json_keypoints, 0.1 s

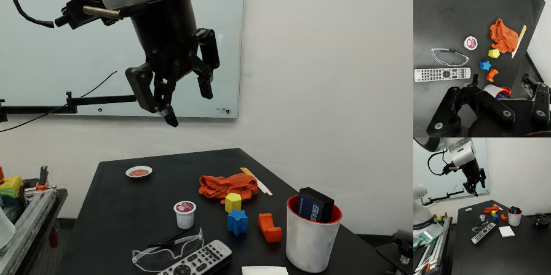R 414 -133 287, 32 36 -88, 82 36 44, 77. Camera 322 -488 346, 31 91 -28, 95 -32 0
{"arm": {"points": [375.5, -175.3, 392.1, 373.8, -150.2, 265.1, 453.5, -114.8, 308.3]}}

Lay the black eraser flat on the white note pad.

{"arm": {"points": [418.2, -209.0, 348.7, 431.7, -152.8, 232.7, 517.5, -165.3, 277.8]}}
